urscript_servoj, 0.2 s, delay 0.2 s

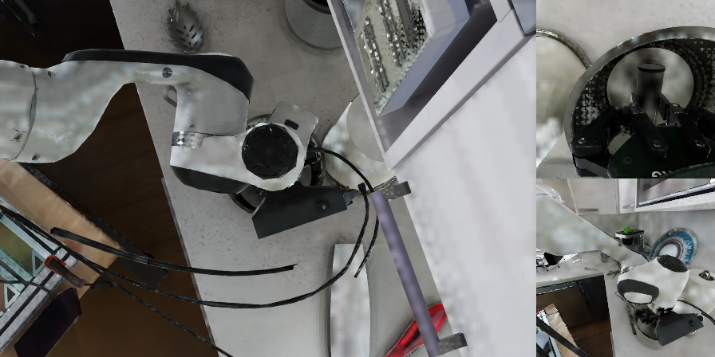R joints -32 21 -17 -109 16 130 -116, 441 -454 40, 9 4 -99, -84 54 -6, 32. Camera 280 -576 1271, 11 10 -99, 64 -77 -1
servoj([-0.5501, 0.3607, -0.2999, -1.9027, 0.2777, 2.2759, -2.0221])
rq_move(162)

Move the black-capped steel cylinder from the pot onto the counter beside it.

servoj([-0.5213, 0.1737, -0.3188, -1.8889, 0.1867, 2.1311, -1.9444])
rq_move(254)
